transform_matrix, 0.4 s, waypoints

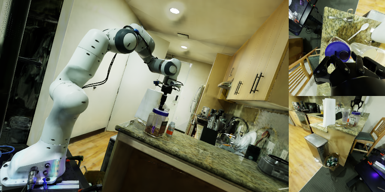R 629 36 185, 1 1 -100, 76 65 1, 62. Camera -218 -674 328, 68 73 -9, 71 -63 30
matrix: -0.650 0.760 0.011 0.629 0.760 0.650 0.005 0.036 -0.003 0.012 -1.000 0.185; gripper: 0.062

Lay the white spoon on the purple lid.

matrix: -0.551 0.835 0.011 0.624 0.835 0.551 -0.001 0.077 -0.007 0.009 -1.000 0.214
